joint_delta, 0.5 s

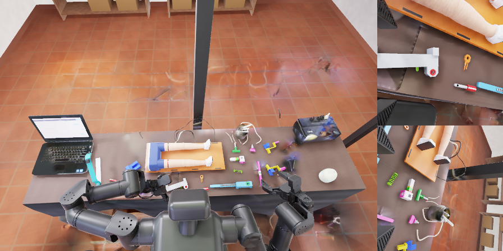R joints 25 -20 -75 -153 1 73 96, 266 -448 251, 75 33 -57, 38 -92 -2, 108. L joints -74 73 -91 -148 68 54 5, 277 87 58, 23 -47 -85, -96 -26 -11, 108. Camera -82 -1 1339, 53 -2 -84, -4 -100 0

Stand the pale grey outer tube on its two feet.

L480504478502500499505500
